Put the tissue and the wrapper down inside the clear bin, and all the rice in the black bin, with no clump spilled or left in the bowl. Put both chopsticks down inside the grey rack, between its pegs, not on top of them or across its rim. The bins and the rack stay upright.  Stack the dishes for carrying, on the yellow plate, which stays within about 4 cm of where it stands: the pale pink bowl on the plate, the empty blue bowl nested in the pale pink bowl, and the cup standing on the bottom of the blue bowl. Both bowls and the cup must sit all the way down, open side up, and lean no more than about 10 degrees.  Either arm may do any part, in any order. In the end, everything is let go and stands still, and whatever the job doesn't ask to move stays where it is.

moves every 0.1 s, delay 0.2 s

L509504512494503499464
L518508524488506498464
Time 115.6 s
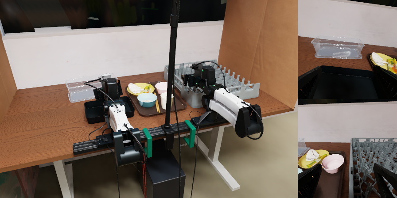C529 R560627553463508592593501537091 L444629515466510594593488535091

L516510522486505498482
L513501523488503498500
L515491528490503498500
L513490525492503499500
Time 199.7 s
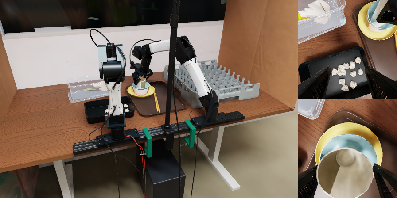C529 R488652580477595520566500575090 L455632535499586551600500502060

R507454486501502502500
R511453477502508504500
R511452473504515507500
R510464474503514506500
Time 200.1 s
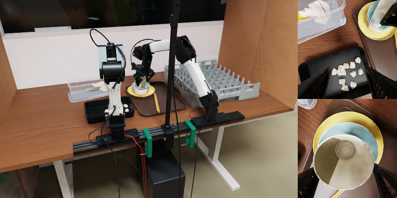C529 R492651576482597516567500574090 L455632535499586551600500502060

R511482470501517503500
R515493466500520501500
R512493473500517502500
R511491474501519503500
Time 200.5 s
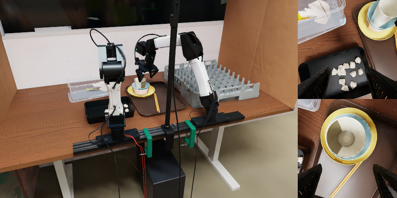C529 R497644568483597520577500564090 L455632535499586551600500502060

R514493472502521504500
R511493476501517503500
R510496475501518503500
R513501473501521503500
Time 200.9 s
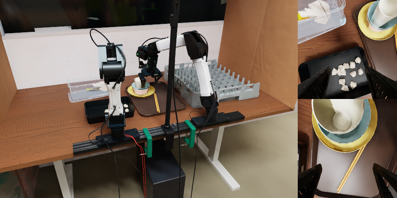C529 R503646559489597521587499549090 L455632535499586551600500502060

R510500478501516502500
R509498480501517503500
R509498481502517503500
R510500478502517503500
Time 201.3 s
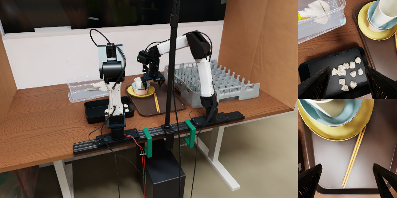C529 R507650551494598521594498534090 L455632535499586551600500502060

R505496485502512504500
R504495489502511504500
R503495490502510503500
R503496488502509503500
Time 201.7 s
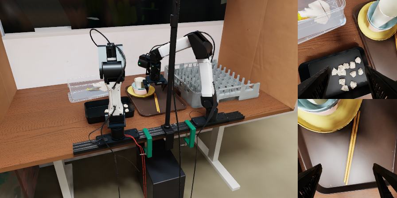C529 R511652546498598521598497521090 L455632535499586551600500502060

R503496489502508503500
R503495491502507503500
R501494492502506503500
R501494492502506503500
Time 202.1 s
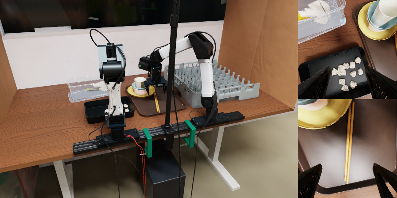C529 R513654543501598520599496513090 L455632535499586551600500502060

R502494491502505503500
R501493493503504503500
R499492496503503503500
R497491498503502503500
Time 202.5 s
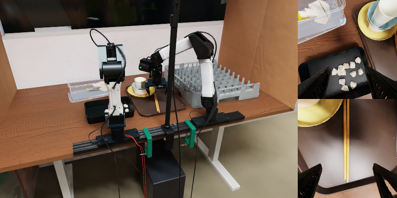C529 R514655541502598520600496508090 L455632535499586551600500502060

R497491498503501503500
R497491498502500503500
R497491498502500503500
R498493499502500503500
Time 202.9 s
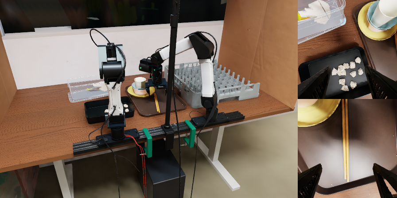C529 R514655540502598521600496506090 L455632535499586551600500502060

R499496499
hold
hold
hold
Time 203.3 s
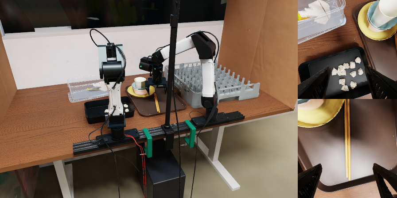C529 R514653540500597522600499506090 L455632535499586551600500502060

hold
R500514499500500500460
R500525499500499500460
R502531498499499498465
R503524498498499497483
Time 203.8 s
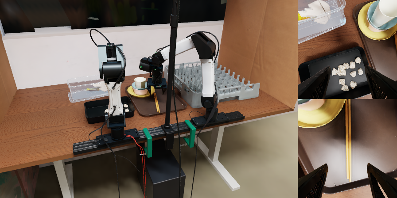C529 R513655540498597523600501506060 L455632535499586551600500502060

R503524498498499496492
R503524498498499497500
R503525497498499496500
R504523497498499496500
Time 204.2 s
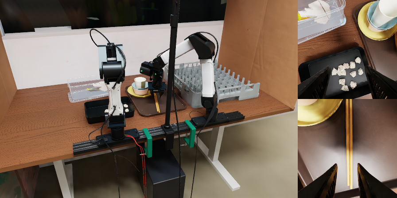C529 R513660540496597524600502506034 L455632535499586551600500502060

R503520498498499496500
R504519498498500496500
R503519498498500497500
R503519498498499497500
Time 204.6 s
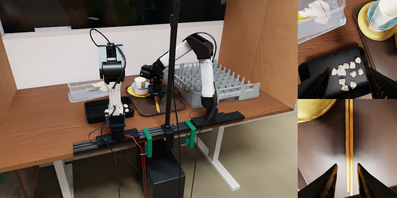C529 R513665540497597524600502506034 L455632535499586551600500502060

R503517498498499496500
R504515498498499496500
R503512498498500497500
R503510498498500497500
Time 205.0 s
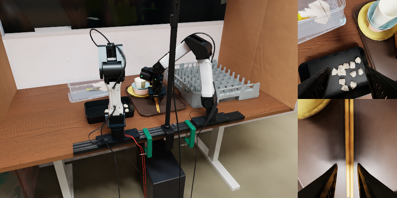C529 R513668540497597524600502506034 L455632535499586551600500502060

R503509498498499497500
R503509498498499497500
R503510498498499497500
R502508498
R501505499
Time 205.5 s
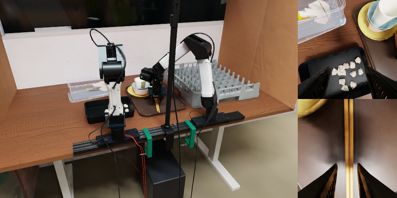C529 R513669540498597523600501506034 L455632535499586551600500502060

hold
hold
hold
hold
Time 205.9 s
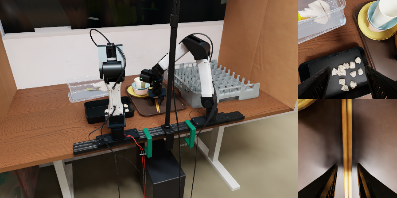C529 R514670539500597522600499506034 L455632535499586551600500502060

R499500500500500500492
R499499500500500500492
R499499500500500500484
R499499500500500501484
R499499500500500500487
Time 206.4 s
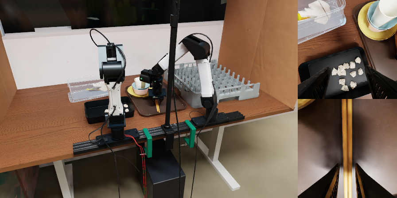C529 R514671539500597522600499506024 L455632535499586551600500502060

R499499500500500500490
R499499500500500500490
R499499500500500500495
R507487505500500500495
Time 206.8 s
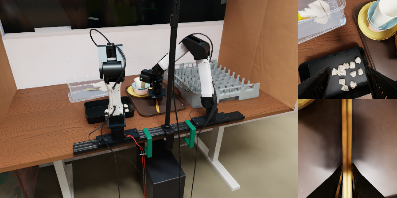C529 R514671539500597522600499506014 L455632535499586551600500502060

R514474510500500501495
R515452514
R511433521502499505490
R514431532504496507490
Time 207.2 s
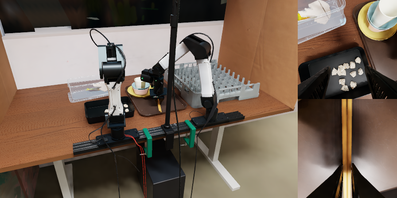C529 R518668539504598520600494507014 L455632535499586551600500502060

R522439542504494507490
R530455540503493504490
R527466535502492503490
R524471530502491503490
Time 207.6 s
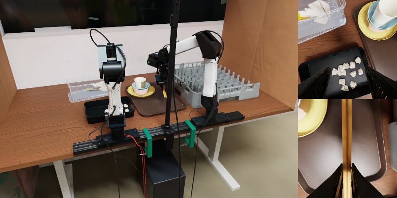C529 R526650549502598521600497507014 L455632535499586551600500502060

R516475523502492504490
R518479524502492504490
R521482527502493504490
R527484532502493503490
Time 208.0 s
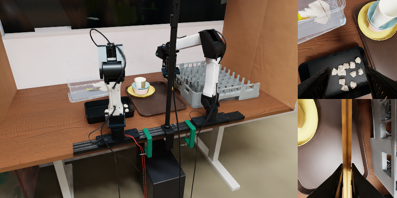C529 R535644558501598520599497512014 L455632535499586551600500502060

R520486525502493503490
R520489525502492503490
R522492527501492503490
R527493533501493502490
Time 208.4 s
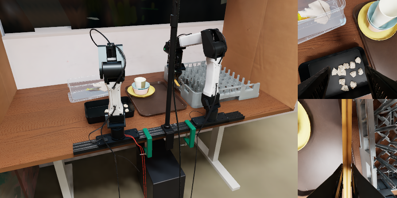C529 R543642567499598520599498516014 L455632535499586551600500502060

R519494527502493502490
R519495527502493502490
R521494530502493503490
R526494534502493503490
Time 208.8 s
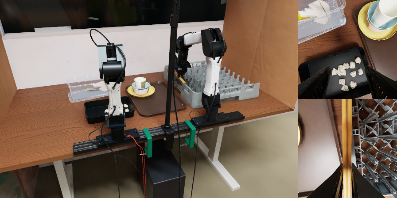C529 R552641575498598520598498520014 L455632535499586551600500502060

R521495528502494502490
R516494524502493502490
R513494522502494502490
R514494520502495502490
